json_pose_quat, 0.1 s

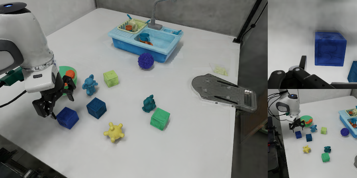R 421 6 82, -2 -4 -100, 100 -1 -2, 87. Camera 214 -369 556, 63 29 -72, 43 -90 1
{"arm": {"position": [0.421, 0.006, 0.082], "rotation": [0.007, 0.709, 0.705, -0.021], "gripper": 0.087}}

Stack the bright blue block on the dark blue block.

{"arm": {"position": [0.418, 0.006, 0.082], "rotation": [0.001, 0.709, 0.706, 0.000], "gripper": 0.088}}
